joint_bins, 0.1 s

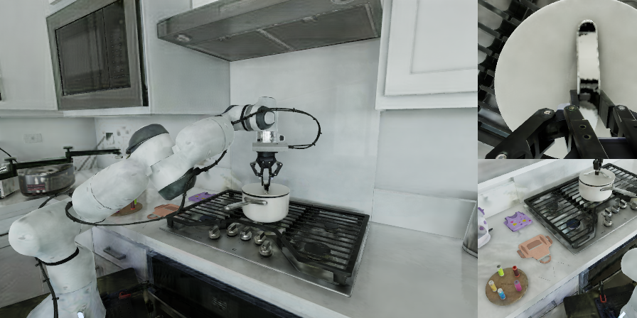R joints -48 59 89 -67 -61 78 -33, -45 -692 195, -1 1 -100, 60 80 0, 22. Camera -811 -56 465, 82 -54 -17, -55 -84 -1

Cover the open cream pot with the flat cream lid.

128 128 128 128 128 128 128 1
